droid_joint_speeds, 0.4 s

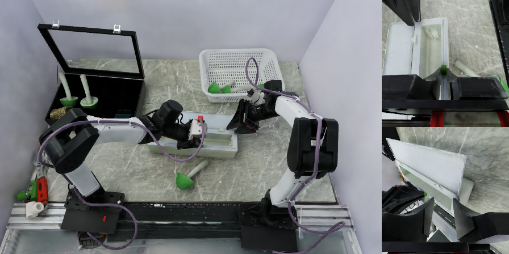R joints 4 100 64 -42 -41 11, 300 -170 102, 12 67 -74, 0 -74 -67, 41. L joints -46 94 47 8 35 29, 223 -45 98, 3 -86 -50, -100 0 -6, 12. Camera -191 -28 939, 50 2 -87, 8 -100 2

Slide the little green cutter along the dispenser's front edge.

[0.00, 0.00, 0.00, 0.00, 0.00, 0.00, 0.53, -0.22, 0.36, 0.39, 0.04, -0.13, -0.16, 1.00]
